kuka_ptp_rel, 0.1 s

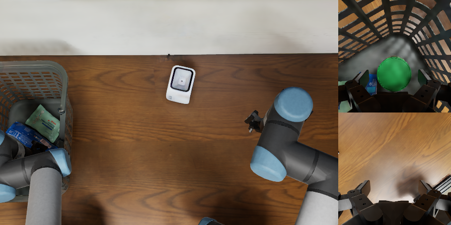R joints -205 -117 115 -88 -91 17, 328 -260 349, 0 -2 -100, -67 -74 2, 85. L joints -165 -96 134 -120 -98 134, 293 434 130, -9 -17 -98, -88 48 0, 85. Camera 44 9 1412, 32 0 -95, -1 -100 0

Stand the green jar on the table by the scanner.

L: PTP_REL {A1 0.03, A2 0.95, A3 0.52, A4 -1.47, A5 0.00, A6 0.03}
